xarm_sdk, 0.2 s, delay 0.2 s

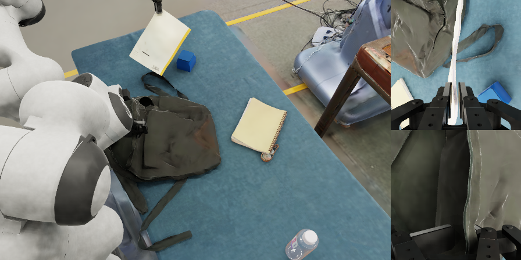R 255 80 133, 29 2 -96, 90 -34 26, 0. L 511 446 293, -15 -52 -84, 2 85 -53, 8. Camera 172 -516 1048, 25 48 -84, 89 -45 0
right.set_servo_cartesian([254.6, 80.3, 133.2, 164.7, -6.8, 71.1])
right.set_gripper_position(3)
left.set_servo_cartesian([510.8, 446.3, 292.9, -147.7, -6.7, 174.6])
left.set_gripper_position(77)

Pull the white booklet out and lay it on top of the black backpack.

right.set_servo_cartesian([246.6, 66.5, 110.1, 162.3, -4.5, 70.9])
right.set_gripper_position(2)
left.set_servo_cartesian([510.7, 446.1, 293.2, -147.6, -6.7, 174.6])
left.set_gripper_position(0)
